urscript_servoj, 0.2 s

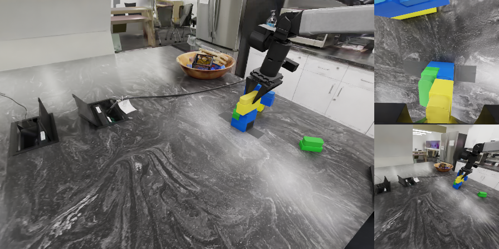R joints -15 115 106 -70 1 93, 431 -70 137, 18 -6 -98, -93 30 -19, 30. Camera 288 568 460, 43 -69 -58, -84 -54 2
servoj([-0.2538, 2.0120, 1.8531, -1.2177, 0.0188, 1.6293])
rq_move(153)

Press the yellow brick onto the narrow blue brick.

servoj([-0.2529, 2.0432, 1.8450, -1.2160, 0.0182, 1.6303])
rq_move(210)
